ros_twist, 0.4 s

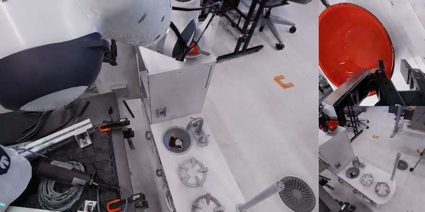R 619 363 420, 20 38 -90, -43 -79 -43, 30. Camera 390 -259 973, 12 57 -81, 98 -20 0

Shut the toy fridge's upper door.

twist: {linear: {x: 0.001, y: 0.000, z: 0.004}, angular: {x: -0.01, y: 0.00, z: -0.01}}
gripper: {position: 0.030}
